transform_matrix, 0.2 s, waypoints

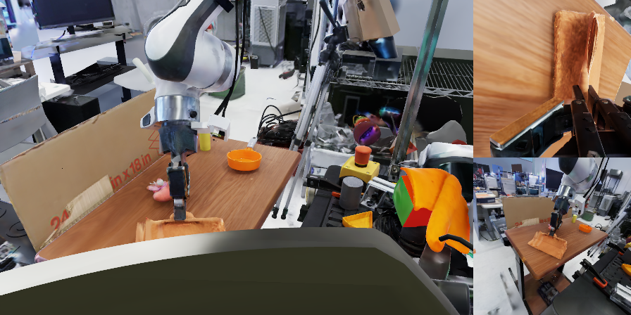R 532 174 55, -29 50 -82, -39 72 58, 9. Camera 195 624 475, 38 -79 -48, -90 -44 0
matrix: -0.874 -0.393 -0.286 0.532 -0.486 0.717 0.500 0.174 0.008 0.575 -0.818 0.055; gripper: 0.009

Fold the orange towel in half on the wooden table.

matrix: -0.853 -0.422 -0.307 0.543 -0.522 0.692 0.498 0.164 0.002 0.585 -0.811 0.054; gripper: 0.000
